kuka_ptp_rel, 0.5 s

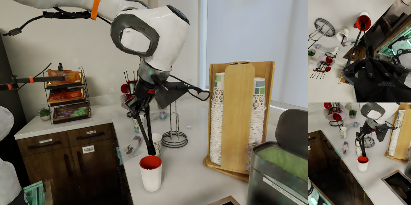R joints -15 -10 -10 -127 27 96 -143, 413 -64 316, -10 57 -82, -95 -31 -10, 8. Camera 161 -549 503, 55 79 -27, 81 -58 -7

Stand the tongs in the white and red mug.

PTP_REL {A1 0.84, A2 2.13, A3 0.77, A4 -5.30, A5 0.44, A6 8.43, A7 -2.19}
GRIP(0.1)
